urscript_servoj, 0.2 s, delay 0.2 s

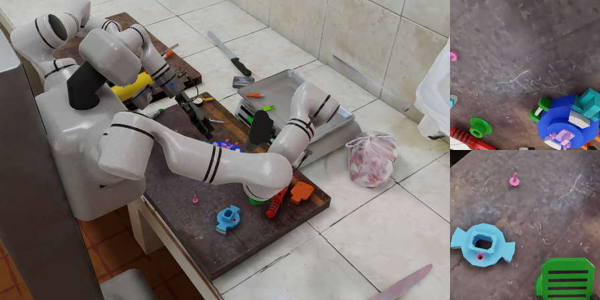R joints 47 78 -98 -67 -96 -102 72, 345 -207 119, -10 33 -94, 74 66 15, 49. L joints -37 -74 126 120 118 50 -39, 331 30 130, 33 -60 -73, 57 74 -35, 59. Camera -221 -833 1010, 42 60 -68, 82 -58 0
servoj([0.8167, 1.3603, -1.7114, -1.1689, -1.6719, -1.7820, 1.2589]) # right
rq_move(53) # right
servoj([-0.6399, -1.2844, 2.2015, 2.0889, 2.0566, 0.8683, -0.6872]) # left
rq_move(14) # left

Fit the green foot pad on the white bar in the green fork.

servoj([0.9738, 1.4732, -1.6662, -0.9474, -1.6641, -1.8286, 1.4823]) # right
rq_move(108) # right
servoj([-1.0077, -1.3379, 2.2322, 2.0278, 1.9976, 1.0537, -0.6665]) # left
rq_move(11) # left
